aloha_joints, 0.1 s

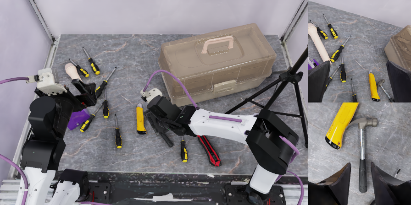R joints 57 100 63 -16 13 16, 245 34 74, 50 39 -77, 61 -79 0, 35. L joints -7 32 45 -21 -5 -19, 257 276 307, 99 -4 -16, 1 -95 32, 89. Camera -169 17 962, 50 3 -87, 2 -100 -3
[-0.120, 0.565, 0.782, -0.371, -0.085, -0.334, 1.00, 1.001, 1.739, 1.103, -0.275, 0.234, 0.276, 0.39]

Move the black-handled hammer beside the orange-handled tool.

[-0.120, 0.565, 0.782, -0.371, -0.085, -0.334, 1.00, 0.999, 1.748, 1.104, -0.272, 0.237, 0.282, 0.39]
